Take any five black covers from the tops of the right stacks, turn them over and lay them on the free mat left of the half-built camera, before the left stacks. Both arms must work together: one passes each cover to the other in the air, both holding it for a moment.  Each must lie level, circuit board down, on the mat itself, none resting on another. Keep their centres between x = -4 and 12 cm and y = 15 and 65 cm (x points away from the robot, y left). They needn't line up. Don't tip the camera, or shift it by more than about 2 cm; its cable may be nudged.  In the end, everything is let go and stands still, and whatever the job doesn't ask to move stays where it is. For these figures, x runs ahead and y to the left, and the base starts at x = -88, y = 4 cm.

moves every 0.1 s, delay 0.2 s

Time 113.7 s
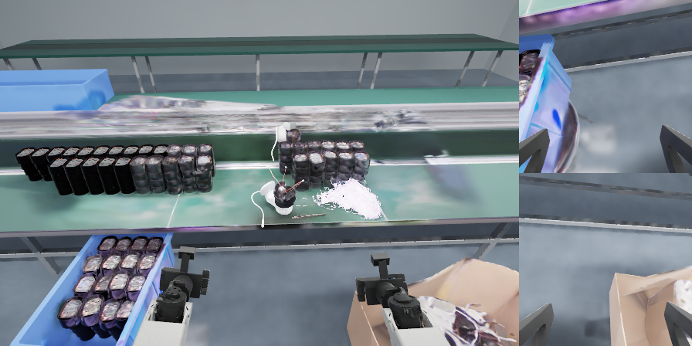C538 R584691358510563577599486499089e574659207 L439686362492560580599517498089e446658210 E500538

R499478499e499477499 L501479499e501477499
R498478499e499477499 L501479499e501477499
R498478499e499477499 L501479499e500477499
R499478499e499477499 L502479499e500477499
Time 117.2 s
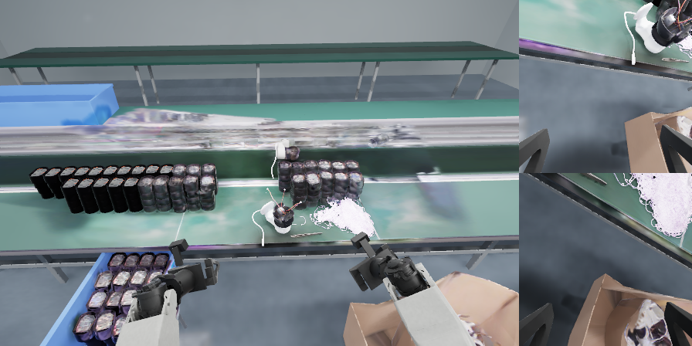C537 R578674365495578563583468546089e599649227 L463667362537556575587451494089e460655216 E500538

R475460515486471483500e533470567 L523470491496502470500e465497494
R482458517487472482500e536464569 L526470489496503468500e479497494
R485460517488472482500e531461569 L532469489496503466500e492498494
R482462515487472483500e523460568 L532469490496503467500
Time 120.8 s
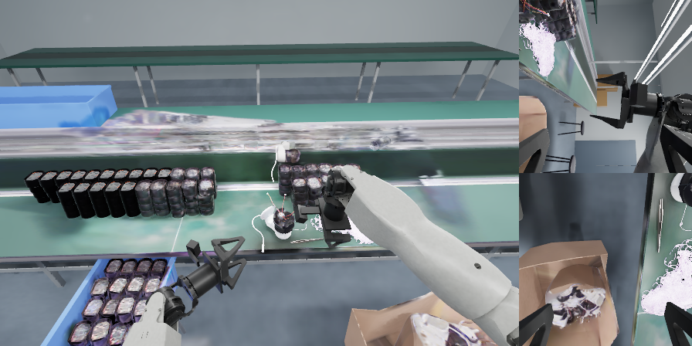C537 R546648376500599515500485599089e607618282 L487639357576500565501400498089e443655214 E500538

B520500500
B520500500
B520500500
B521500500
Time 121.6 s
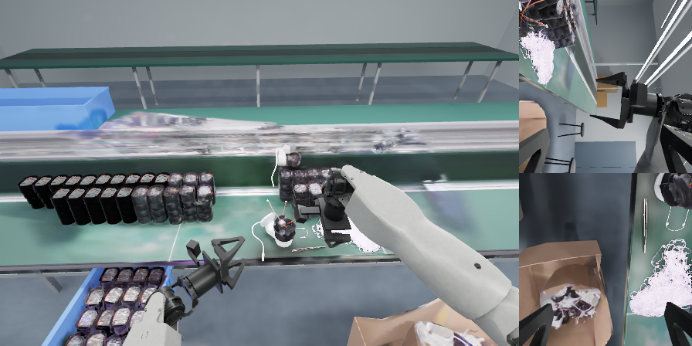C537 R548648374500599515497485599089e611619281 L489640354574500567501400498089e449656210 E500538

B520500500
B520500500
B520500500
B521500500
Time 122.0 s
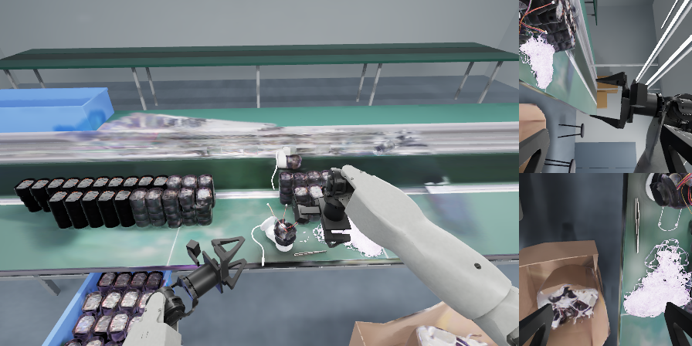C537 R549648374500599515498485599089e611618282 L490639355575500566501400498089e449655211 E500538

B521500500
B521500500
B521500500
B520500500
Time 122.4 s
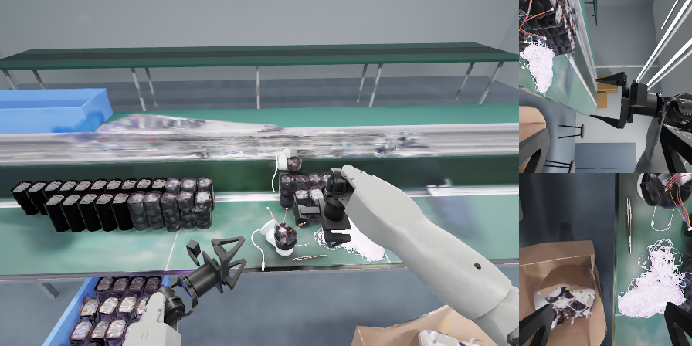C537 R549650374500599515497485599089e612620282 L490642354575500567501400498089e450657211 E500538

B520500500
B520500500
B520500500
B520500500
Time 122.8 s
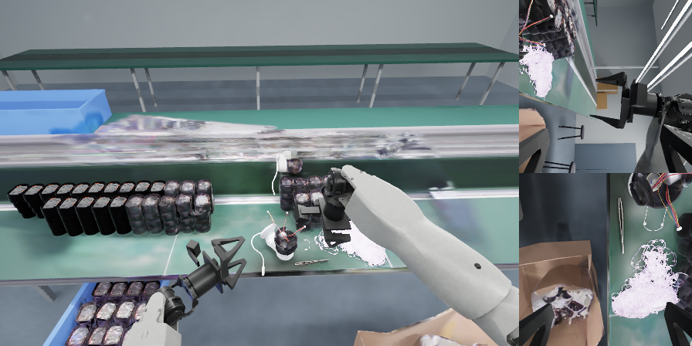C537 R552653375500599515497485599089e615623283 L493645354574500567501400499089e453661210 E500538

B521500500
B521500500
B521500500
B521500500
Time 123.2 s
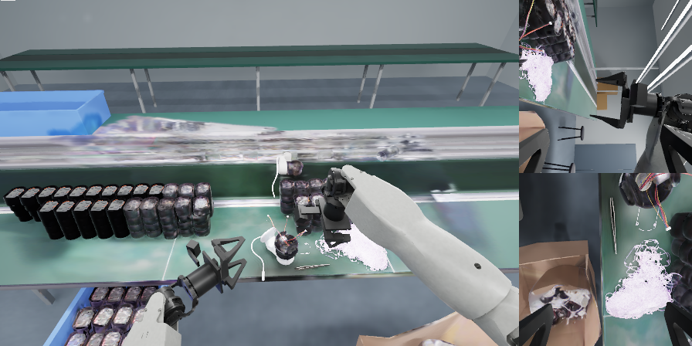C537 R545647372500599515498485599089e607618279 L486639352575500566501400498089e445655208 E500538

B520500500
B520500500
B520500500
B520500500
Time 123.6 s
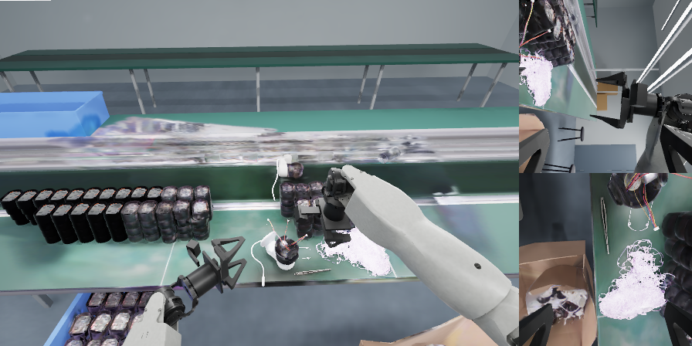C538 R552652373500599515498485599089e614622281 L492643353575500566501400498089e452659210 E500538

B521500500
B521500500
B521500500
B521500500
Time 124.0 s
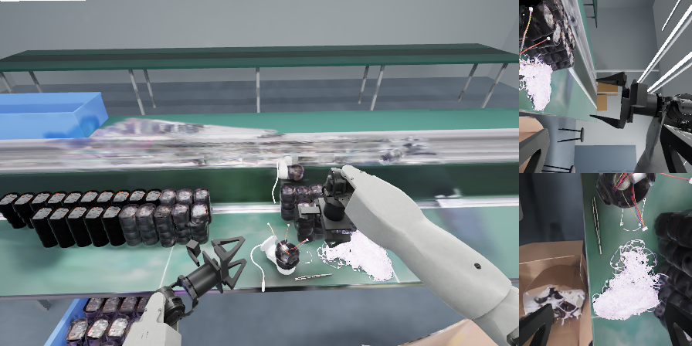C537 R550647375500599515498485599089e612618282 L491639355575500566501400498089e449655212 E500538

B520500500
B520500500
B520500500
B520500500
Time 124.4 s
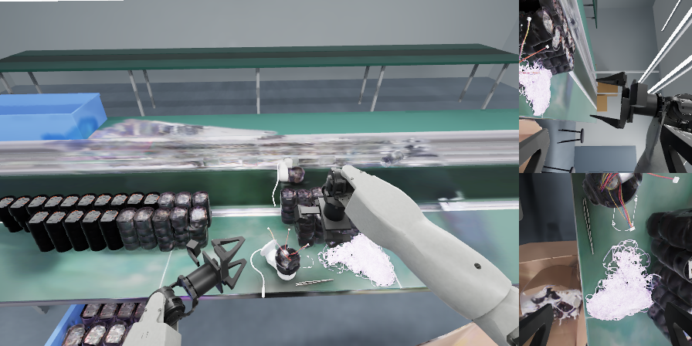C537 R548649374500599515497485599089e610620281 L489641354575500567501400498089e448657210 E500538

B520500500
B521500500
B521500500
B521500500
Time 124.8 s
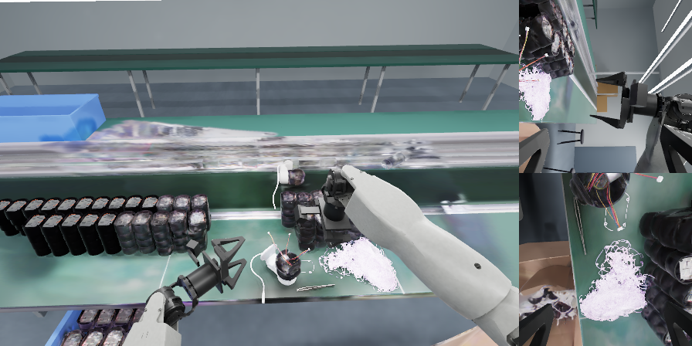C537 R547648371500599515497485599089e610619279 L488640351574500567501400499089e448656207 E500538

B521500500
B520500500
B520500500
B520500500
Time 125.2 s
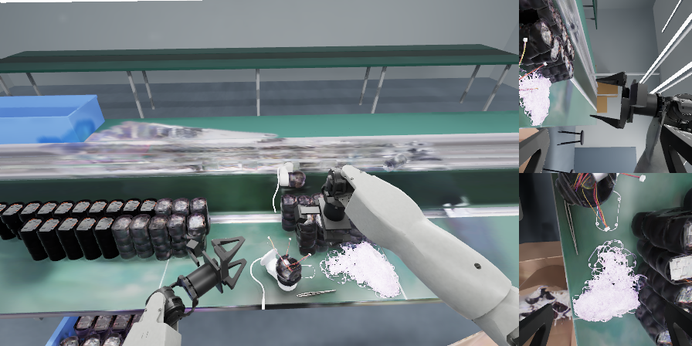C537 R545649372500599515498485599089e607619279 L486641353575500566501400498089e445657209 E500538

B520500500
B521500500
B521500500
B521500500
